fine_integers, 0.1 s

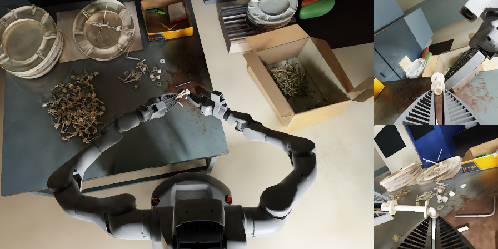R 634 12 120, 59 75 -29, 63 -65 -41, 5. L 601 74 166, 58 -70 -42, -81 -42 -42, 11. Camera 4 30 1389, 34 0 -94, -2 -100 0
63438,1191,11986,-20027,-4689,-11892,507,60097,7383,16649,19310,-15568,15495,1119

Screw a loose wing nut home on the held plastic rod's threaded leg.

63267,1191,11763,-20038,-4689,-11851,0,59909,6999,17035,16129,-21243,17143,879
